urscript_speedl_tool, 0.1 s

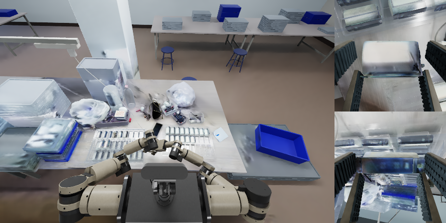R -124 1064 520, -68 69 24, -22 13 -97, 72. L -156 1058 525, -17 97 18, 22 -14 97, 75. Camera 1184, 1 76 65, 100 -2 0

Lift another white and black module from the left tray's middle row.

speedl(in_tool([0.058, -0.045, -0.035, -0.08, 0.04, -0.05]), a=5) # right
rq_move(50) # right
speedl(in_tool([0.190, -0.032, 0.015, 0.00, 0.00, 0.00]), a=5) # left
rq_move(0) # left
